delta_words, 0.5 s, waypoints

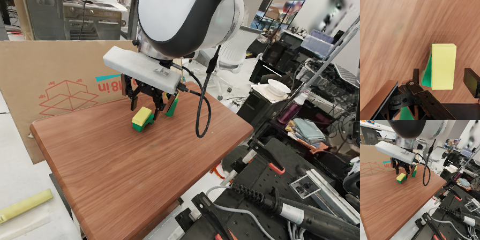R -6 313 376, 1 100 -1, -96 1 29, 63. Camera 358, 19 63 75, 96 -29 0

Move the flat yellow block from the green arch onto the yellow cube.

R left 1 down 2 away 1 ccw 1 close 40
